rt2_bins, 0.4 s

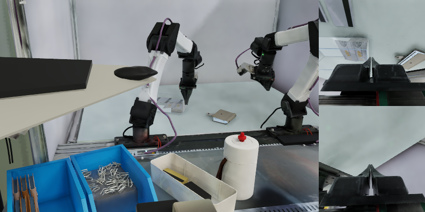R 240 -301 124, 38 -4 -92, 87 -33 37, 0. L 310 59 52, 15 -5 -99, -38 -92 -1, 0. Camera -1033 393 534, 93 -14 -35, -15 -99 0

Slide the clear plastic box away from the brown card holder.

0 128 128 128 128 128 128 255 128 128 129 128 128 128 255
